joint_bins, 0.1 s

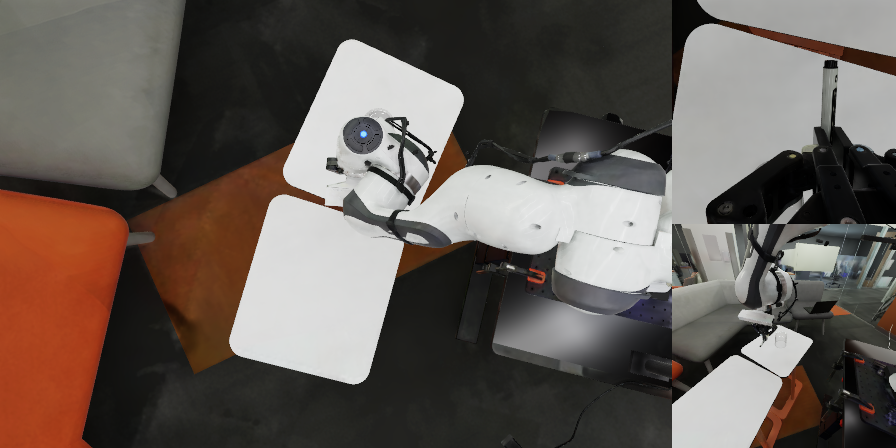R joints 24 40 -26 -114 32 147 56, 599 -34 149, 0 1 -100, 99 14 0, 10. Camera 584 212 1453, 2 -9 -100, -97 -24 0

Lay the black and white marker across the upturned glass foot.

124 128 129 128 129 128 123 0
